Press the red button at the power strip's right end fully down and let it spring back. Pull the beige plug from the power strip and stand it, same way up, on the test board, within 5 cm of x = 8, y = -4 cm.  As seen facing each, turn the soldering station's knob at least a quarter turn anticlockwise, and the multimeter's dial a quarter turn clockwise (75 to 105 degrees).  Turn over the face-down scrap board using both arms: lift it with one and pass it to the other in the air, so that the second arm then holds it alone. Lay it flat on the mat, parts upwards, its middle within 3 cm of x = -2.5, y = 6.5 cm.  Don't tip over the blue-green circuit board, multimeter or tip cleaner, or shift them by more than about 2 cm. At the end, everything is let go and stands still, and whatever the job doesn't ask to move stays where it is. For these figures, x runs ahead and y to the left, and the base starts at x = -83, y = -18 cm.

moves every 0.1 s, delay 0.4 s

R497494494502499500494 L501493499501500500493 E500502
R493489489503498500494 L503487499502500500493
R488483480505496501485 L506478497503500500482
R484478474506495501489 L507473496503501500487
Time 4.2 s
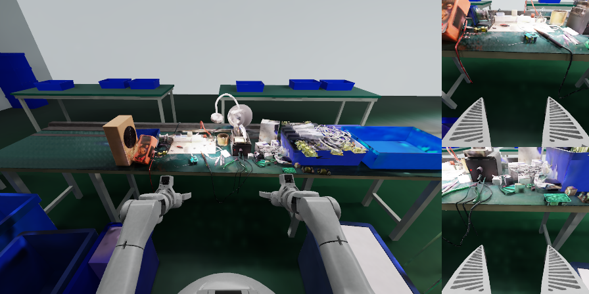C530 R563663411499563578600502500119e552605263 L446664410500563577600498502119e436605262 E500530

R481475467507494501480 L508466495504501501476
R478473464508493501487 L509462495504501501483
R478472463508493501480 L509460495505500501474
R478472462508493501487 L509459495505500501484
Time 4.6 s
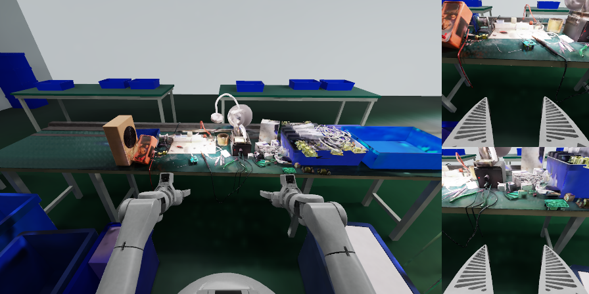C530 R561657407496559581600502503104e553607256 L447656410500560580600498501100e437606261 E500530

R478471462508492501479 L509464495504500500478
R478472462508492501487 L506468495504500500488
R480474465507493501482 L505476496503500501487
R481476468507494501490 L504482497502500501494
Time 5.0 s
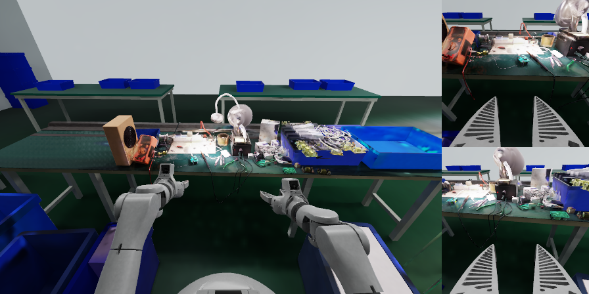C530 R553644394489548587599502512075e555607237 L451641409500555584600499500064e438606258 E500530

R485481475505496500489 L502491498
R488487480504497500495 L500497499
R493494489
R497499495
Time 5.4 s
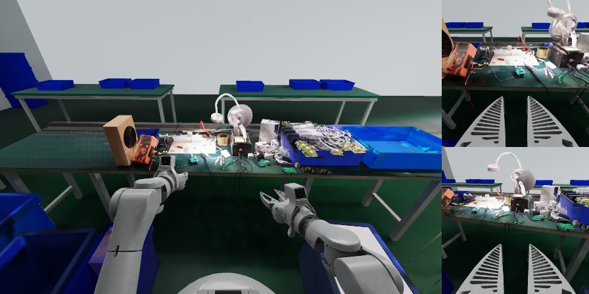C530 R546632381480538590598501522048e558605221 L454629407501550587600499500042e439607257 E500530

R498500498
hold
hold
hold
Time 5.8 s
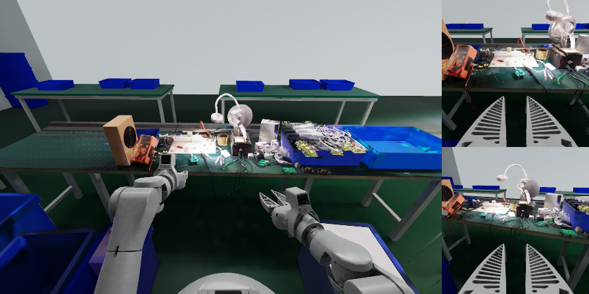C530 R542628375477534591597500525039e559602212 L454627407500550587600499500040e440607258 E500530

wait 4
B504502499
B509504497
B513506496
B517508495
B519509495
B520510495
B520510494
B520511494
B520511494
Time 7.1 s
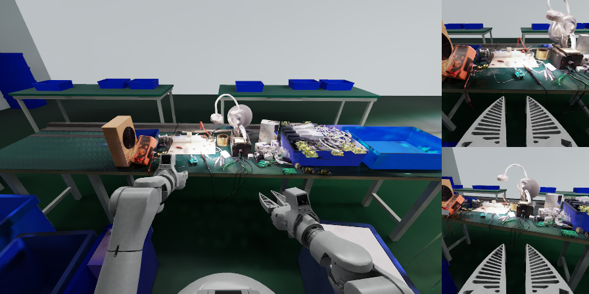C530 R541622374476534591597500525039e559596211 L454621406500550587600499500040e440601256 E500530

B520511494
B520510495
B520510494
B520510494
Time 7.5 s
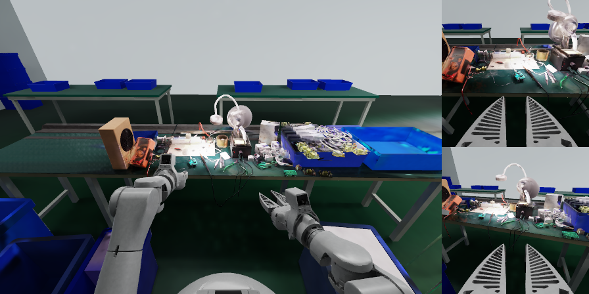C530 R542625375475534591596500527039e562599213 L453624406499550587600499502040e442604256 E500530

B520510494
B520511494
B520511495
B520511495
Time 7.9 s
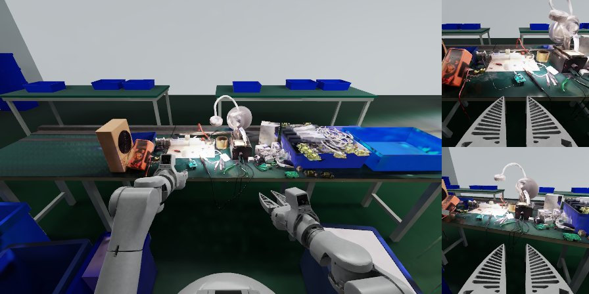C530 R544625379475534591597500526039e563599216 L456625410499550587600499501040e443604260 E500530

B520511495
B520510494
B520510494
B520510494
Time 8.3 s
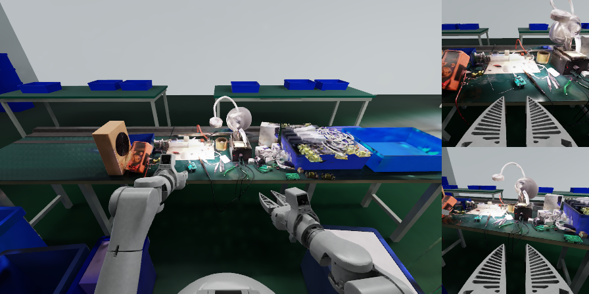C530 R543625374476534591597500526039e561599211 L455624406500550587600499500040e442604256 E500530

B520510494
B519511494
B519511494
B519511495
